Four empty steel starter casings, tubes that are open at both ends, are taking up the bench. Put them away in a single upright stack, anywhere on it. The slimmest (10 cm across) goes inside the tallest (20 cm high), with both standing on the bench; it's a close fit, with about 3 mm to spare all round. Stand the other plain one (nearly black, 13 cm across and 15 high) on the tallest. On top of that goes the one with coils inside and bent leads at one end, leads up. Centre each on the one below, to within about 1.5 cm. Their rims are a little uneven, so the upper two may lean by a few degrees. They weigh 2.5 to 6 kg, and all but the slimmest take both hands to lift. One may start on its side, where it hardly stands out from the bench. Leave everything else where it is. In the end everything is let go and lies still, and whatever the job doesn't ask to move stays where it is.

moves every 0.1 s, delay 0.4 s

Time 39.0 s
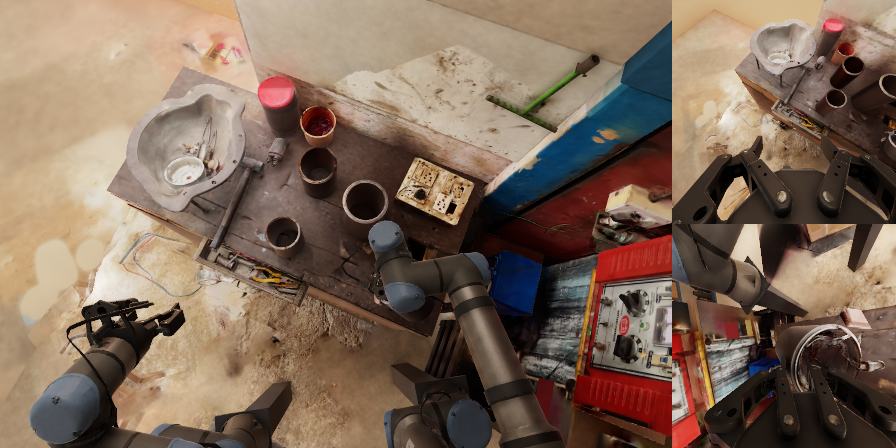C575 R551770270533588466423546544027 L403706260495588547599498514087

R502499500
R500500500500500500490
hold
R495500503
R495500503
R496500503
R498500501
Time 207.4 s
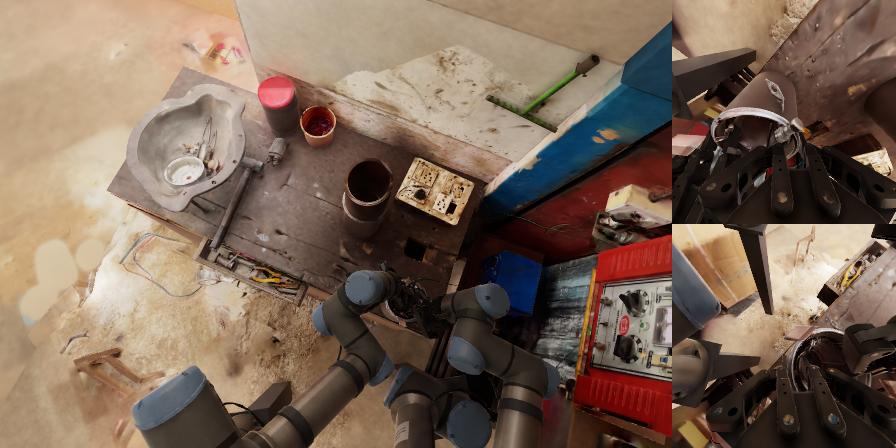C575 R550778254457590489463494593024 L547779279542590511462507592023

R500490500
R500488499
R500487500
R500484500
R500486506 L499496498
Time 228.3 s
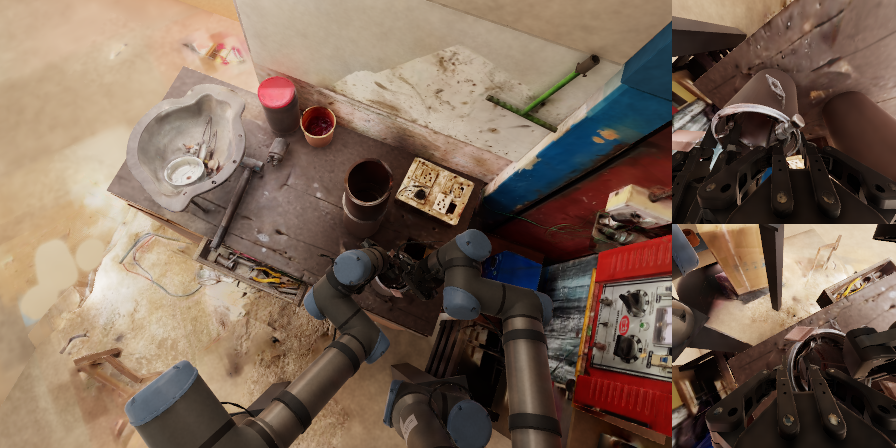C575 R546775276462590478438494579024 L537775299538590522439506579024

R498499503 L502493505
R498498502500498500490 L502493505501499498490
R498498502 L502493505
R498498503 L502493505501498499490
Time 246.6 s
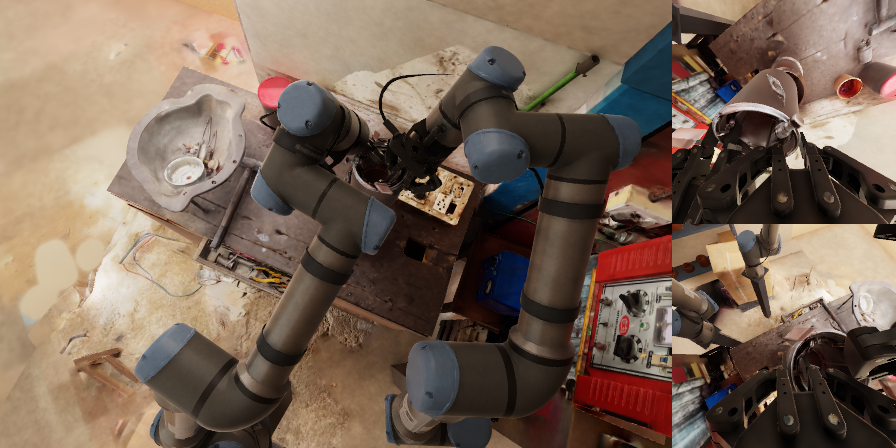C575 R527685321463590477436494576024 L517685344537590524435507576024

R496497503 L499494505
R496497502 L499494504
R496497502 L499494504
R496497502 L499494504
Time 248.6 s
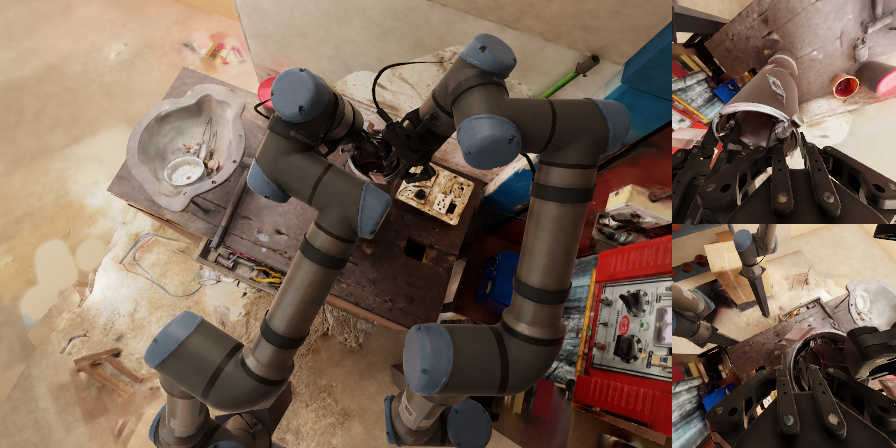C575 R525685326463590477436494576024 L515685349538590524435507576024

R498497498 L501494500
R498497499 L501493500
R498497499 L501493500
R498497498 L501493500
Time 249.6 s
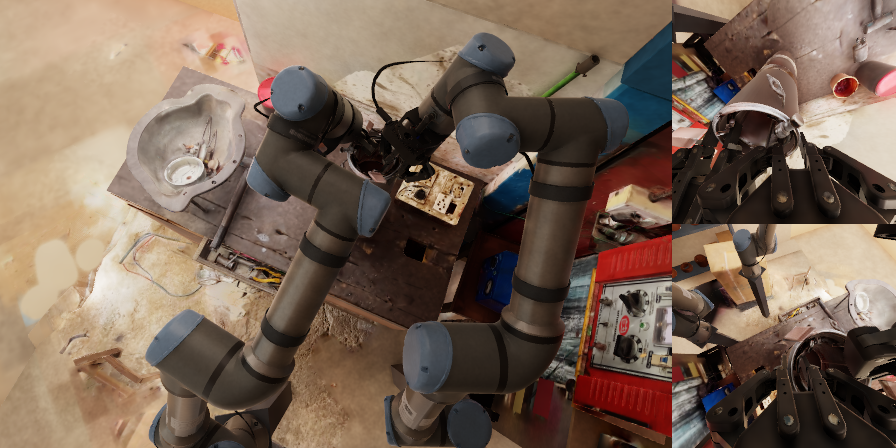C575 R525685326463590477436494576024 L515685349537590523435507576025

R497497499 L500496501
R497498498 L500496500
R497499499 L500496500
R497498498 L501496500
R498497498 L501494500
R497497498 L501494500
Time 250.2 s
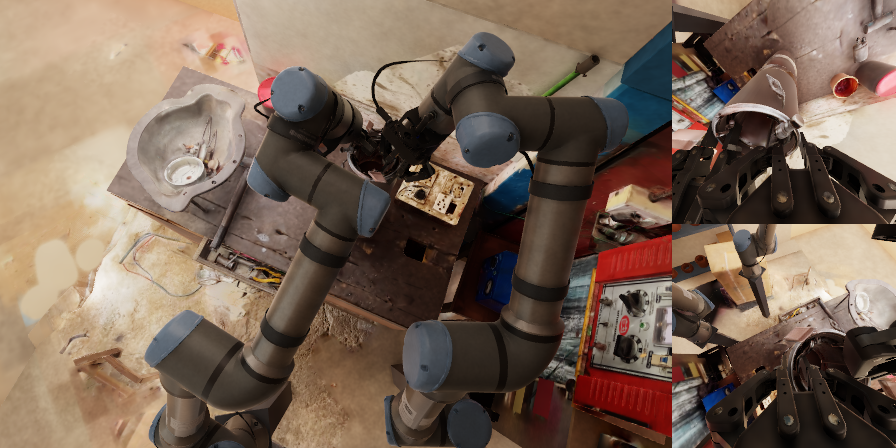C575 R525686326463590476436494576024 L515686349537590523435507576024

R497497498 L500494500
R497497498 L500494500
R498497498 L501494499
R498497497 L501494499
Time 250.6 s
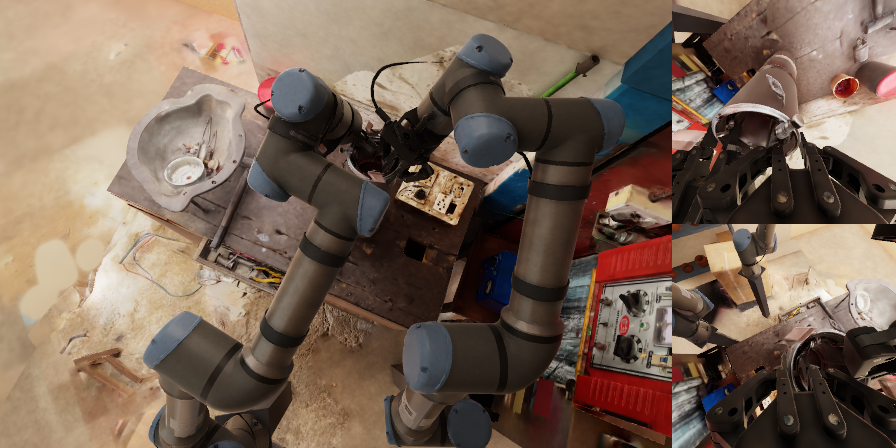C575 R525687326463590476436494577024 L515687350537590523435507576024

R498497497 L501494499
R498497497 L501494499
R498496498 L501493500
R498496498 L501493500
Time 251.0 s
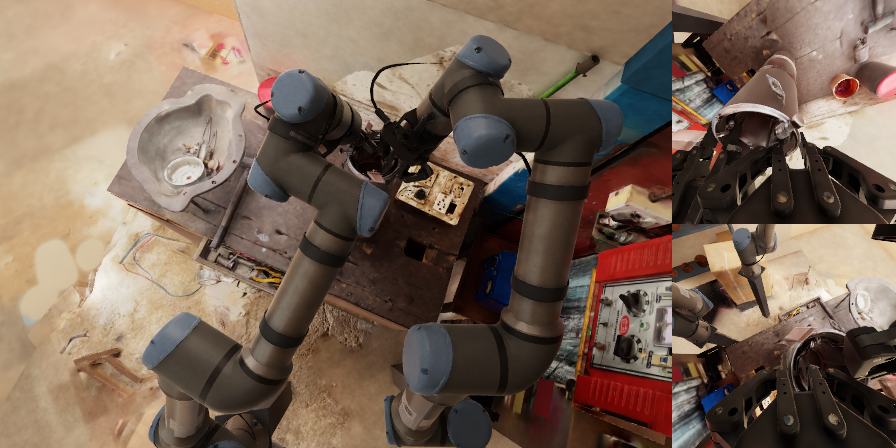C575 R525687326463590476436494577024 L515688350537590523435507576024

R498496498 L501493500
R498496498 L501493500
R498496498 L501493500
R498495498 L501493500
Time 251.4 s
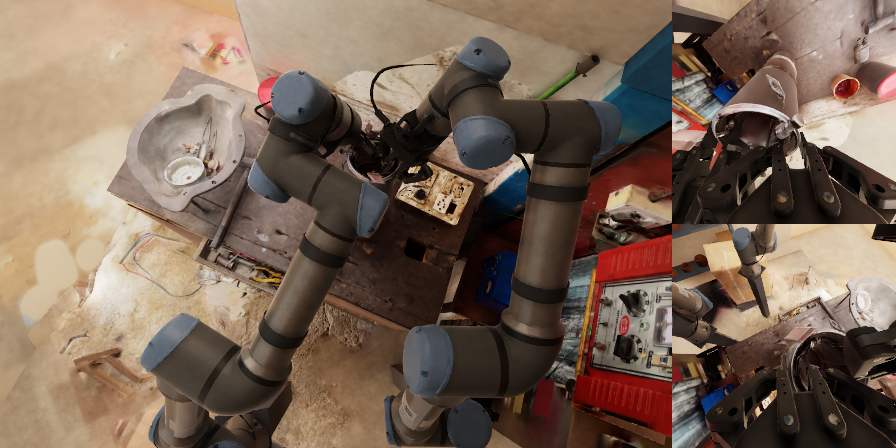C575 R525688326463590476436494576024 L515688350537590523435507576024

R498495498 L501492500
R498495498 L501492500
R498496498 L501493500
R498496498 L501493500
R498496498 L501493500
R498496498 L501493500
R498496498 L501493500
R498497498 L501494500
R498497498 L501494500
R498497498 L501494500
R498497498 L501494500
R498497498 L501494500
R498497498 L501494500
R498497498 L501494500
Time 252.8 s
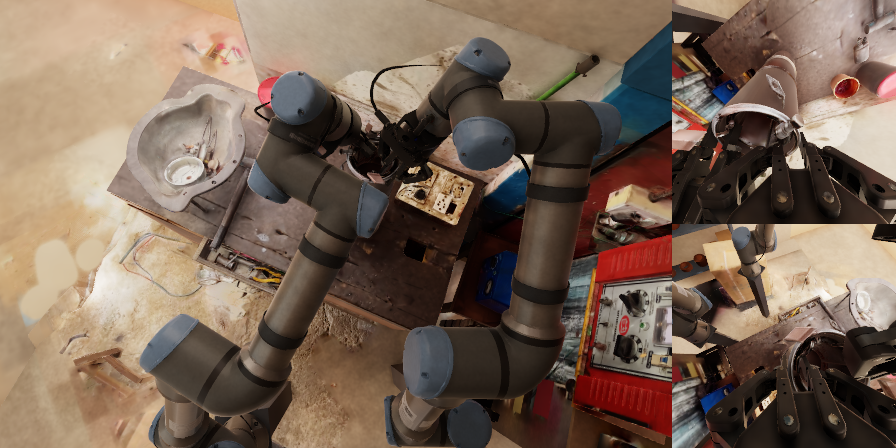C575 R525688326463590477436494576024 L515688349538590524435507576024

R498497498 L501494500
R498497498 L501494500
R498497498 L501494500
R498497498 L501494500
R498497498500500501515 L501494500502501499514
R498497498500500501515 L501494500502501499513
R498497498500500501515 L501494500502500499513
R500500500500500500508 L500500500500500500508
R500500500 L500500500
L500505499
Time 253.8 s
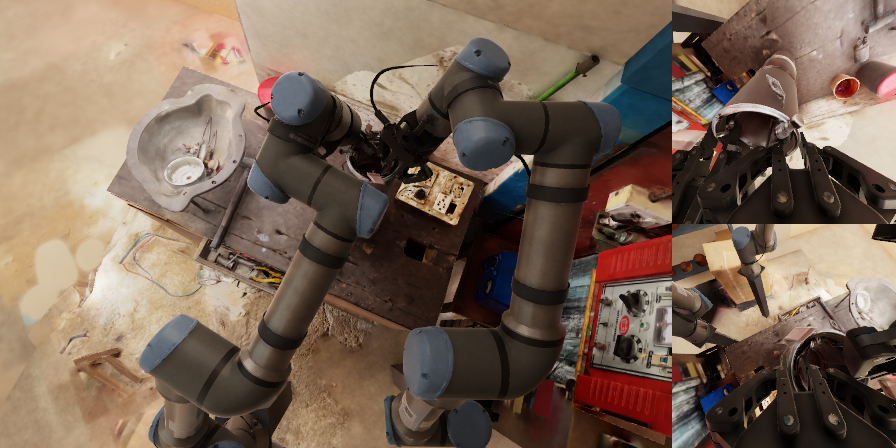C575 R524688326462590476436493577030 L515688350538589524436506577029

R501500500 L499504500
hold
hold
hold
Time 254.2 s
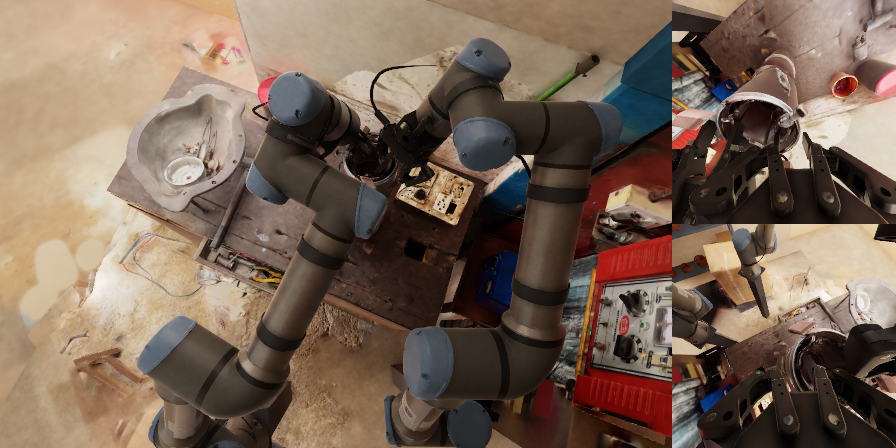C575 R524688326463590476436494577038 L514689350538589524436506577037

hold
L499500500
R500498501 L498500500
R500495503 L496496500
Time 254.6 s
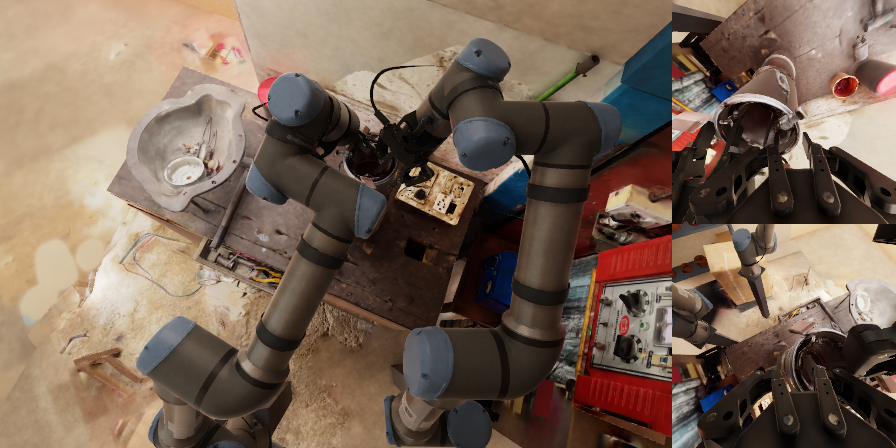C575 R524688326463590476436494577038 L514688350538589524436506577037

R501492505 L495493499
R504488506 L492482497
R507484506 L490477494
R512482506 L487472491
R514483506 L485474488
R517490503 L486484487
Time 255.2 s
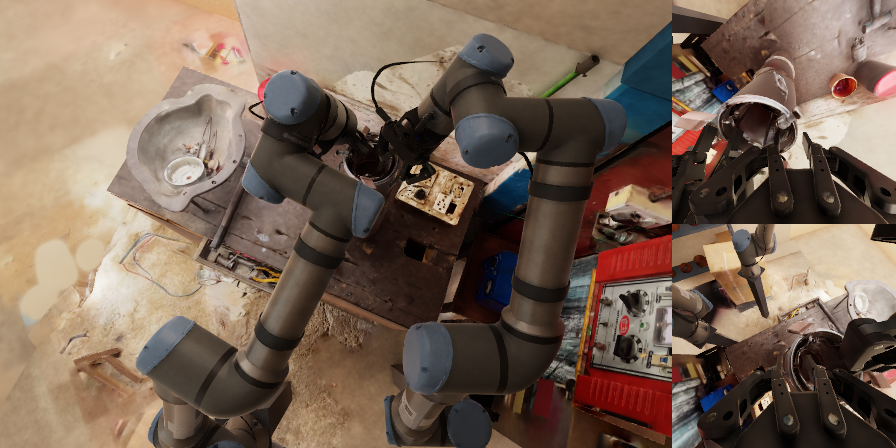C575 R525685327462590477436493577038 L512686349538589524436506577037

R517496501 L488493487
R517501498 L489498486
R516500498 L489497487
R517500498 L489498487
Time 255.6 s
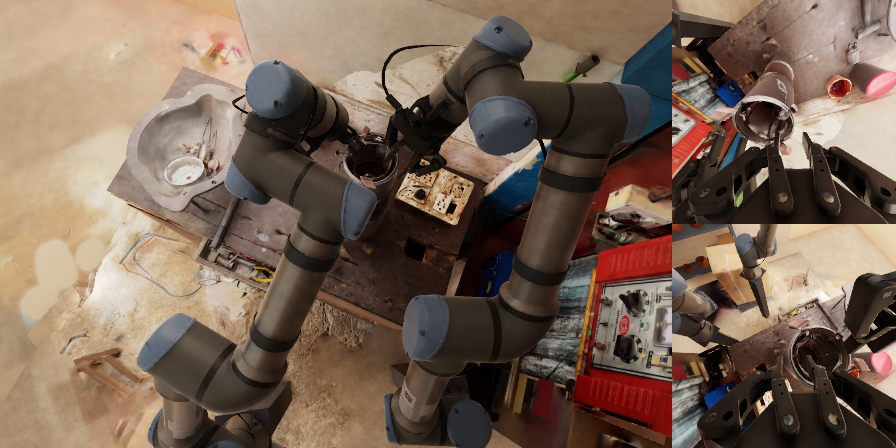C575 R529678329462590477436493577038 L507677346538589524436507577037

R517500498 L489497487
R517499498 L489498486
R513500498 L491498489
R514500499 L492498489
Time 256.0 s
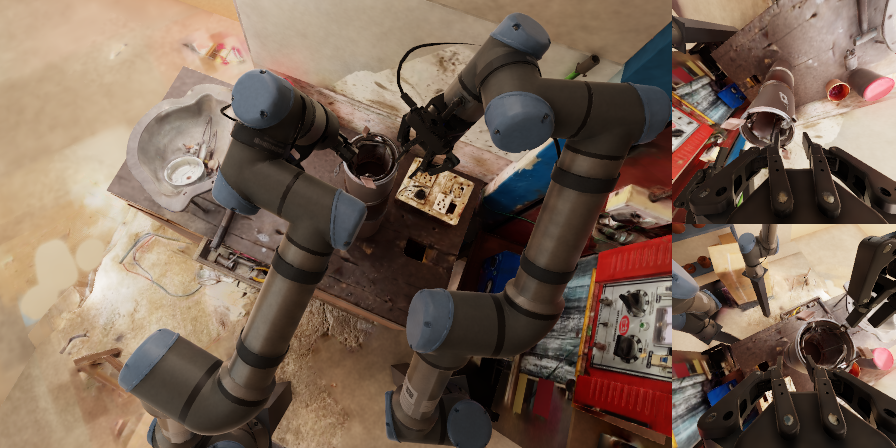C575 R535679328462590476436493577038 L503677341538589524436507577037

R514500498 L491498489
R517500498 L489498486
R517500498 L489498487
R517500498 L490498487
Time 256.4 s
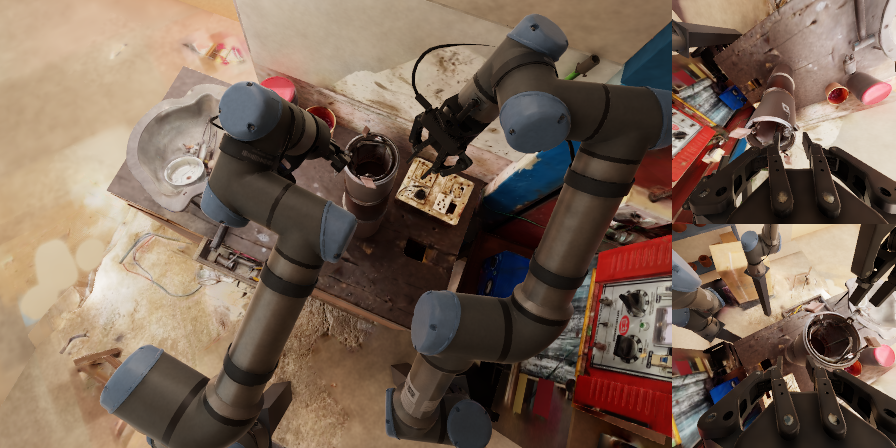C575 R540679327462590476436493577038 L500677337538589524436507577037

R517500498 L490498487
R516500497 L489498487
R513500498 L491498489
R512500499 L492498490
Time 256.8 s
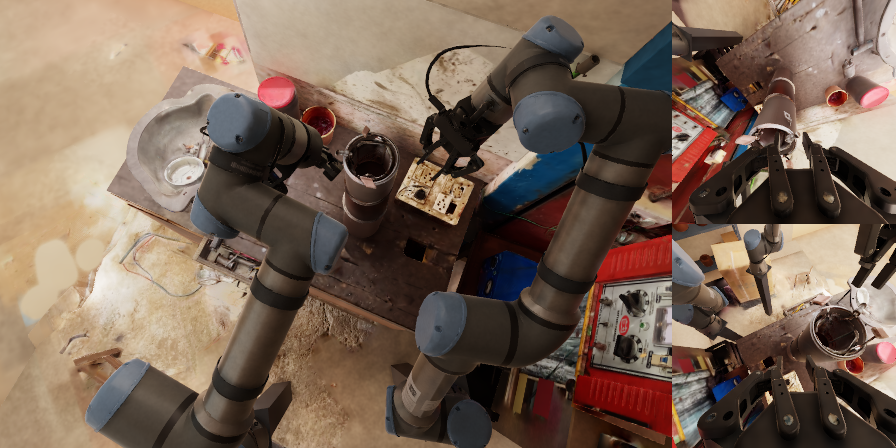C575 R546679327462590476436493577038 L496677332538589524436507577037

R511500499 L493498491
R512500499 L492498491
R510500498 L493499492
R509500498 L494499492
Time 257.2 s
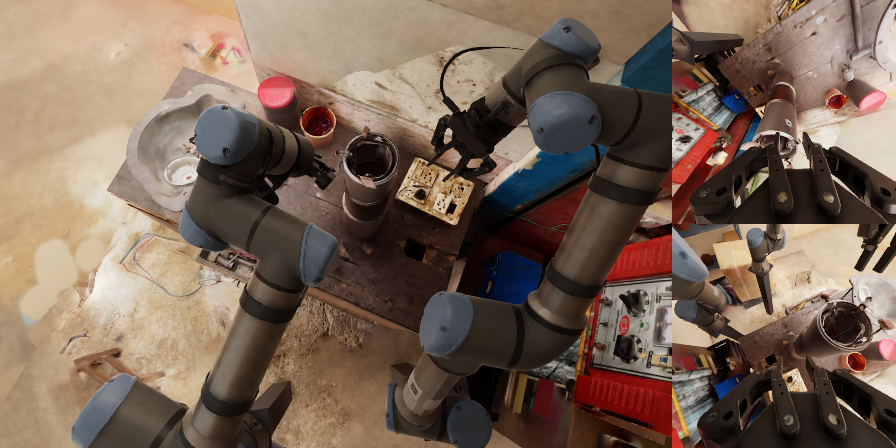C575 R551678326462590476436493577038 L493677328538589524436507577037

R508500499 L495498493
R508500499 L496498494
R507500499 L496498495
R506501500 L496499495
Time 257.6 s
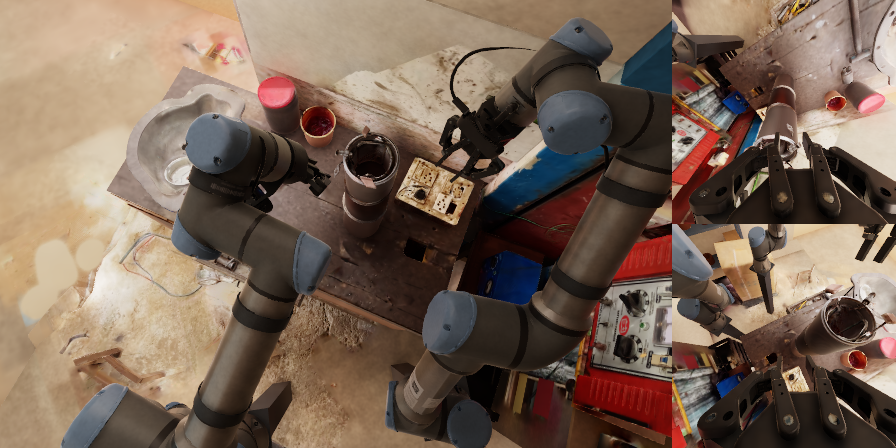C575 R555679326462590476436493577038 L490677326538589524436507577037

R505500500 L496498495
R505500499 L497498496
R505502500 L497498496
R505500499 L497499496
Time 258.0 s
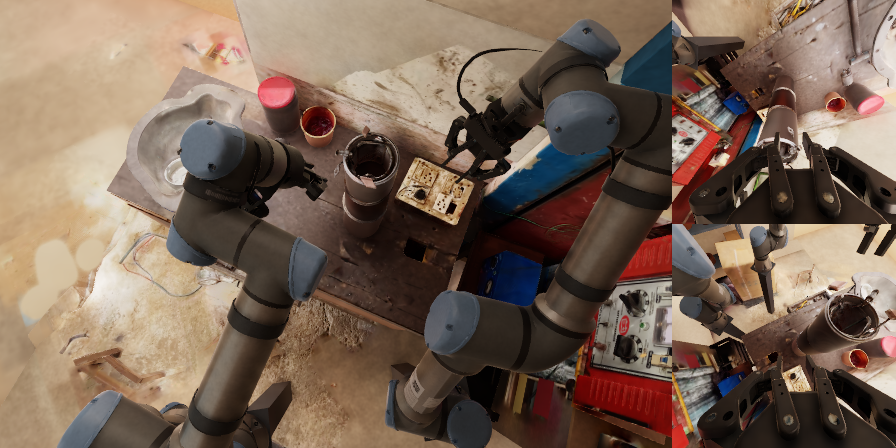C575 R558678325462590476436493577038 L489677324538589524436507577037

R504500500 L497499496
R504500500 L498499497
R503500499 L498499498
R503501500 L498498498
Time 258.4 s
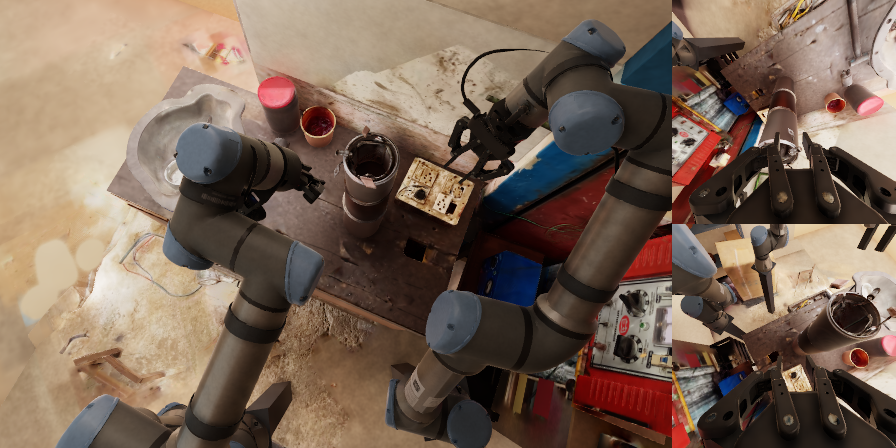C575 R559679325462590476436493577038 L488676322538589524436507577037

R503501500 L498498498
R503500500 L498498497
R504501500 L498499497
R503501500 L498499497
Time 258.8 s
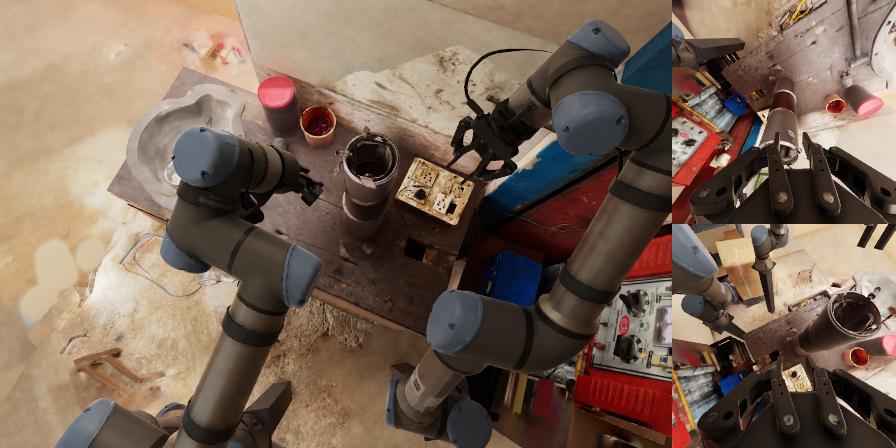C575 R560679325462590476436493577038 L487677322538589524436507577037

R503501500 L498499497
R503500500 L498499497
R504500500 L498498497
R503500500 L498498498
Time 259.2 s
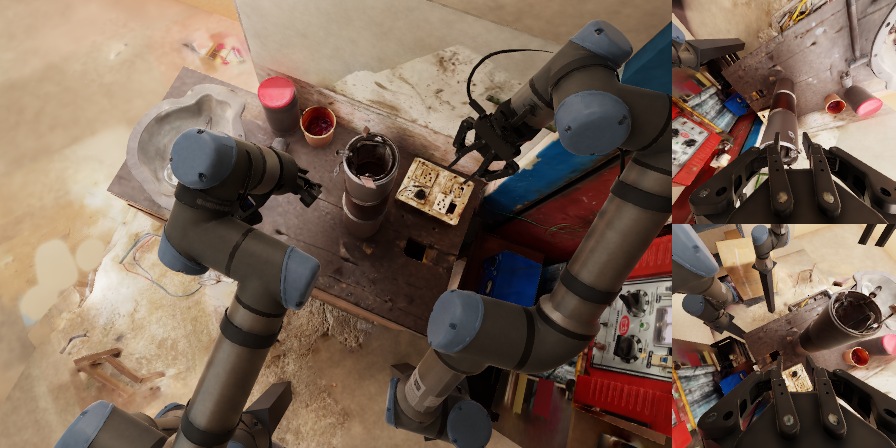C575 R561678325462590476436493577038 L487676321538589524436507577037

R502501500 L499498499
hold
hold
hold
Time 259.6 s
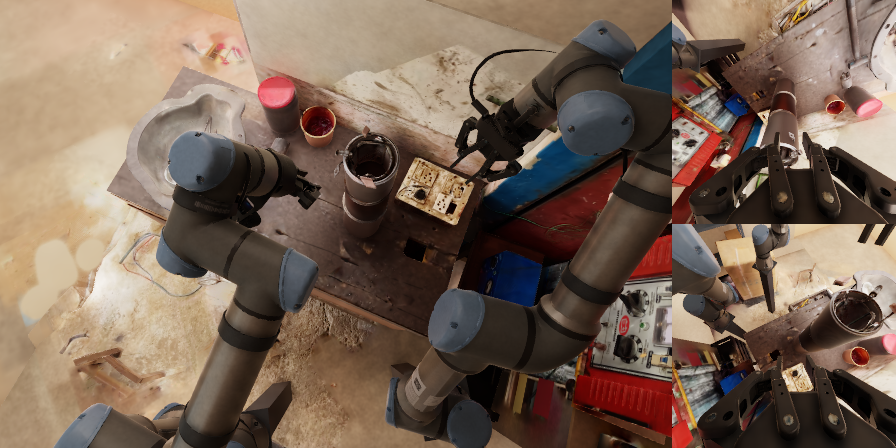C575 R562678325462590477436493577038 L486676320538589524436507577037

hold
hold
hold
hold
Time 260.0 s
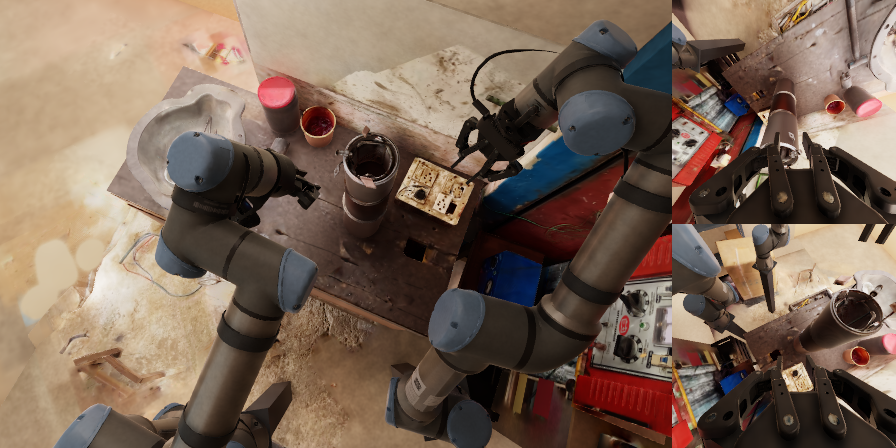C575 R562678325462590477436493577038 L486676320538589524436507577037

hold
hold
hold
hold
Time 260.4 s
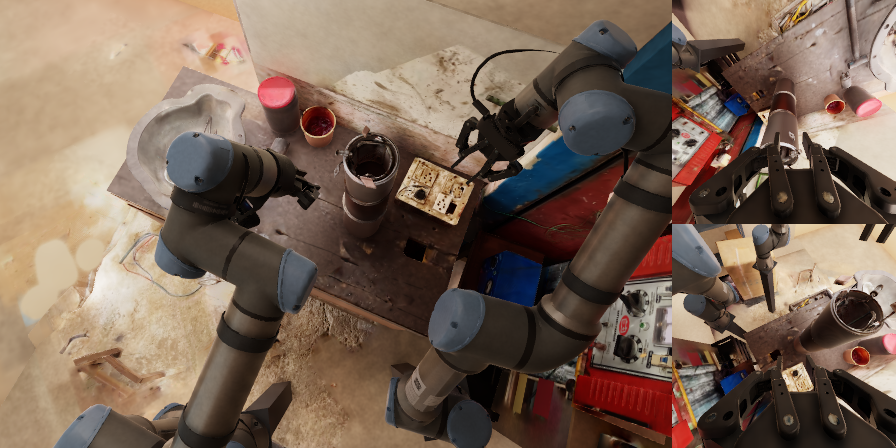C575 R562678325462590476436493577038 L486676320538589524436506577037

hold
hold
hold
hold
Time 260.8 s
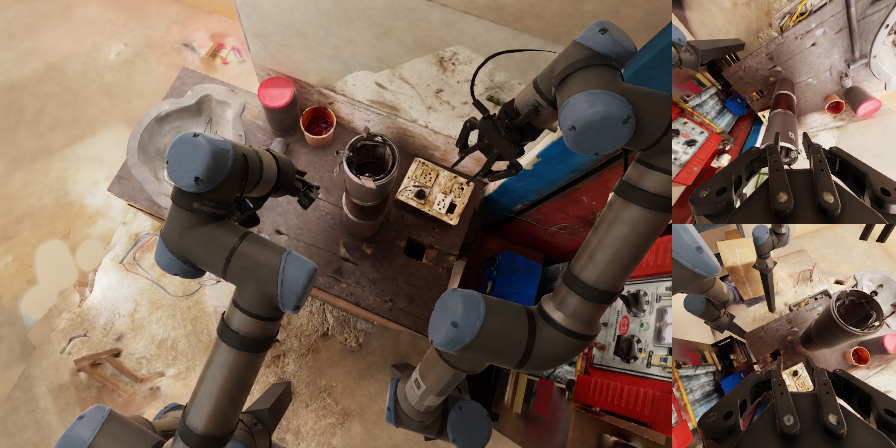C575 R562678325462590476436493577038 L486676320538589524436506577037

done
